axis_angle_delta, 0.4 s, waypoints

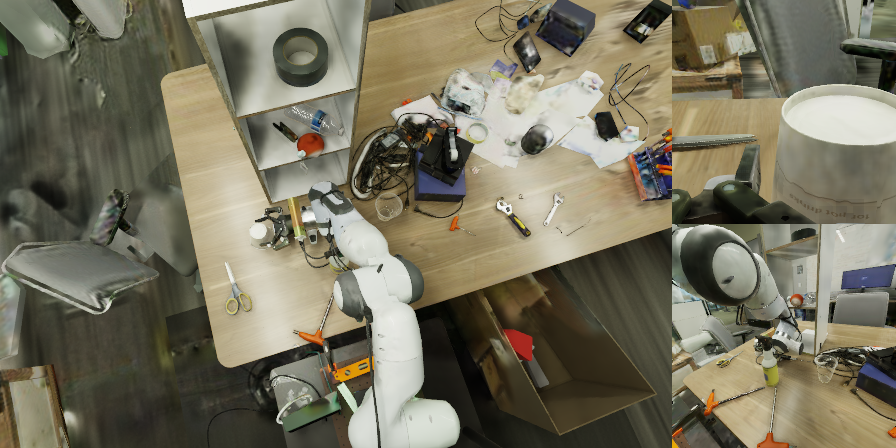R 641 276 75, 0 99 -14, 100 0 -1, 80. Camera 239 118 1427, 26 -8 -96, -25 -97 2

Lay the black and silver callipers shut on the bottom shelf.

position: 0.3 -3.9 2.2; rotation: -0.37 -0.60 -0.71 0.4; gripper: 7.9
